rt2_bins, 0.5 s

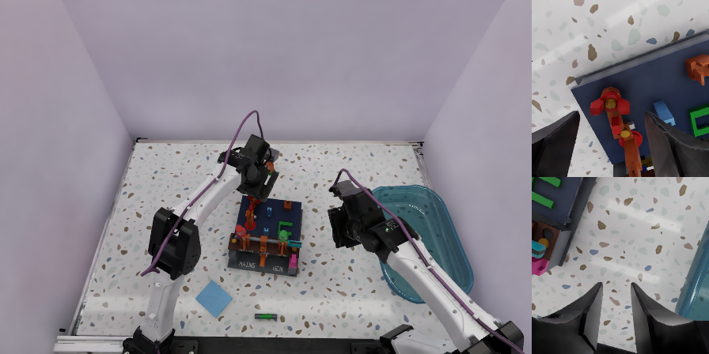R 277 -178 180, 54 18 -82, 32 -95 0, 29. L 443 63 111, 35 -19 -92, -46 -89 1, 68. Camera -94 14 996, 56 1 -83, 1 -100 -1

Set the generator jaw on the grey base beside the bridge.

0 128 128 128 128 128 128 168 127 129 130 128 128 127 48
